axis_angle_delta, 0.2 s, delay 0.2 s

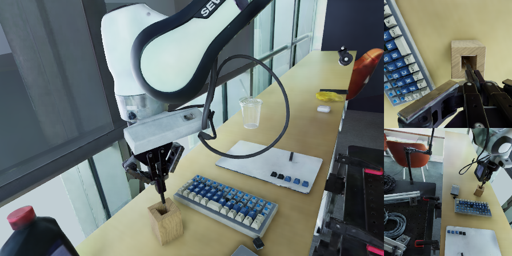R 666 279 135, -2 -1 -100, 39 92 -2, 8. Camera 352 557 450, 56 -72 -41, -81 -57 -9

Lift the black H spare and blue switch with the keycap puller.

position: 0.3 0.1 -1.7; rotation: 0.35 -0.94 -0.03 1.2; gripper: 0.0
